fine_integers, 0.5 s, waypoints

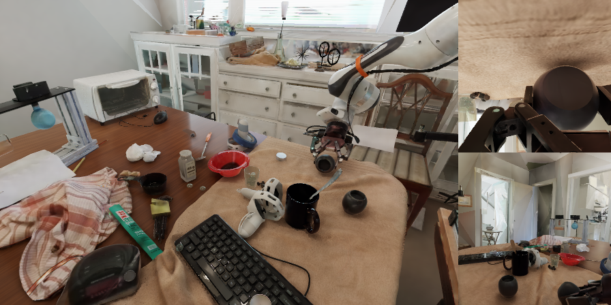R 463 -239 33, -1 84 -54, -100 1 4, 67. Camera 382 544 503, 45 -73 -51, -85 -52 0
46311,-23893,3312,-15995,16559,9139,6717

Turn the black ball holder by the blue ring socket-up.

47184,-23828,3193,-15734,15933,9131,2750
